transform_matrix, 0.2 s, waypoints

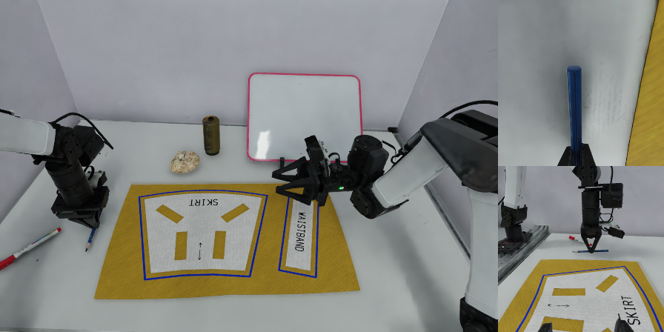R 312 -95 156, -7 100 0, 100 7 0, 40. L 316 332 26, 3 -4 -100, 0 -100 4, 6. Camera -178 16 620, 76 -6 -65, -5 -100 4
right matrix: -0.001 0.997 -0.071 0.312 -0.003 0.071 0.997 -0.095 1.000 0.001 0.003 0.156; gripper: 0.040
left matrix: 0.999 0.004 0.034 0.316 0.005 -0.999 -0.039 0.332 0.034 0.039 -0.999 0.026; gripper: 0.006

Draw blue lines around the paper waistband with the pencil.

right matrix: -0.005 0.998 -0.069 0.313 0.011 0.069 0.998 -0.095 1.000 0.004 -0.011 0.156
left matrix: 0.999 0.014 -0.039 0.292 0.014 -1.000 -0.008 0.343 -0.039 0.008 -0.999 0.017; gripper: 0.000
